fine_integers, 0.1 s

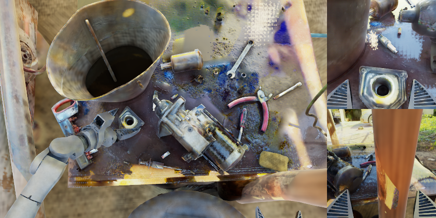R 288 -251 143, 94 2 -35, 1 -100 -3, 119. L 572 295 35, 57 -43 -70, -59 -81 2, 111. Camera 257 89 1132, 32 6 -94, 11 -99 -2
28841,-25070,14274,-25621,106,-17712,11897,57237,29525,3474,25523,-8167,10657,11053

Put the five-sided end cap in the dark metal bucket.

28840,-25070,14274,-25621,106,-17712,11896,58021,28649,2799,25195,-8499,11002,11112
